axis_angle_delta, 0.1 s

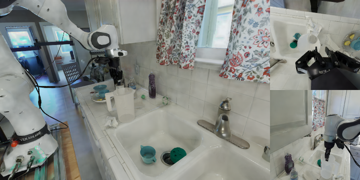R 484 88 247, 1 -4 -100, -9 100 -4, 40. Camera 171 -684 532, 46 80 -39, 85 -52 -8

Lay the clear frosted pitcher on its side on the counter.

position: 0.1 0.0 -1.0; rotation: 0.51 0.82 -0.26 0.2
